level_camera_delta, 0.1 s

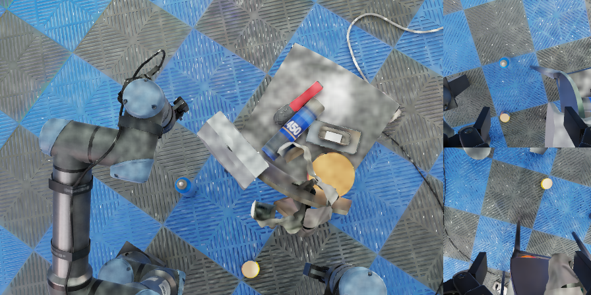R 186 1166 -85, 0 100 0, -95 0 31, 87. L -210 1170 275, -3 100 5, 76 -1 65, 75. Camera 1617, -6 98 19, 100 6 0

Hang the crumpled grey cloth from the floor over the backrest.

done
